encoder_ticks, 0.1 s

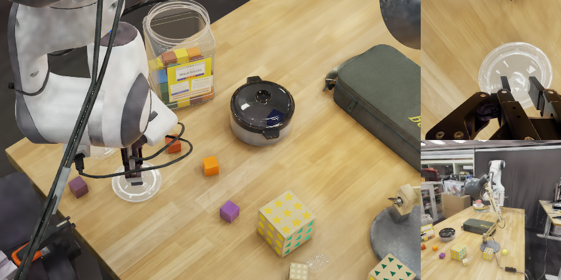R joints 19 29 4 -147 -31 176 76, 360 203 34, 0 0 -100, 41 91 0, 28. Camera 127 -459 1000, 32 53 -78, 86 -51 0
2262,2374,2095,375,1696,4047,2916,28

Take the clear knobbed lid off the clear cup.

2262,2374,2095,375,1695,4047,2916,36
